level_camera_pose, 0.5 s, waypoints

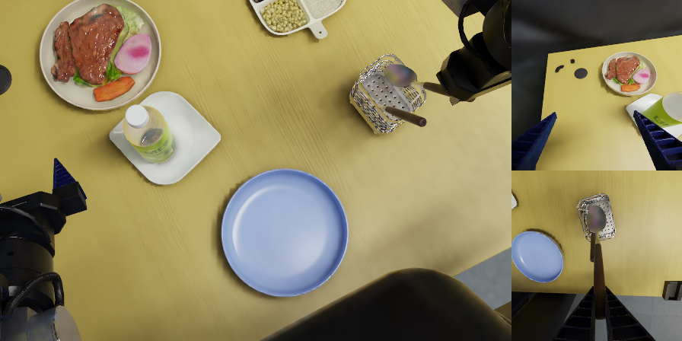R 265 753 232, -13 99 -4, 91 14 39, 13. L -313 775 130, -27 57 78, 95 2 31, 103. Camera 1008, 0 98 18, 100 0 0
R566688308487599496591514539013 L422694283473557578595502531103

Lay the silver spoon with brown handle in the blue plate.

R551691287468594490568530566000
